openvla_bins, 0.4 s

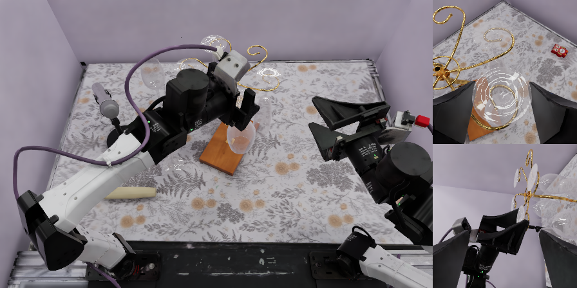R 204 -58 636, -30 -82 50, 18 46 87, 89. L 65 -104 734, 73 -44 52, 67 61 -42, 68. Camera 934, -3 -52 -86

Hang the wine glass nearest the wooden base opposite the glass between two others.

128 128 128 128 128 128 255 128 128 126 129 129 129 232
